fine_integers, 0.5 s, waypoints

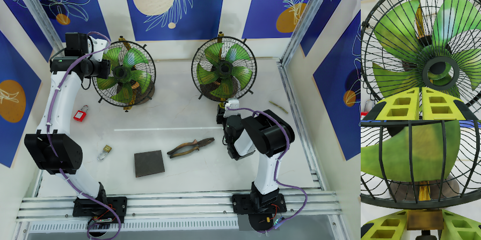R 409 -212 96, 99 1 -13, 1 -100 0, 23. L 455 269 293, 66 -17 -73, -25 -97 0, 0. Camera -178 -13 962, 51 0 -86, -2 -100 -2
40864,-21166,9623,-23557,-55,-20656,2277,45508,26946,29316,28163,-3539,11132,0

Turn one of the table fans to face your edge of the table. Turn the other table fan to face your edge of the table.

42494,-22030,8674,-24262,491,-20411,782,45508,26947,29313,28165,-3539,11126,0
